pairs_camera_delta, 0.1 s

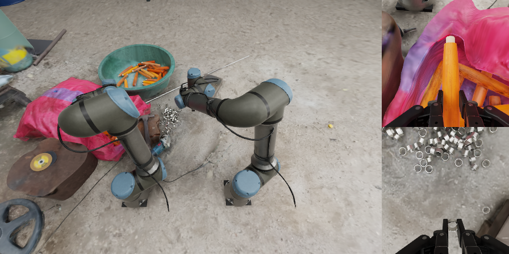R 18 -130 1176, -2 55 83, -1 -83 55, 17. L -464 20 1083, 2 91 41, -100 4 -4, 26. Camera 1006, -2 -55 -84

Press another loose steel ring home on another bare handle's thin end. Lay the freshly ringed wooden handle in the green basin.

R: position x=-20 y=-33 z=-48 rotation rx=+0.4 ry=-5.6 rz=+3.7 grip=-17 | L: position x=+9 y=-8 z=-35 rotation rx=-17.2 ry=+3.0 rz=-1.0 grip=-26
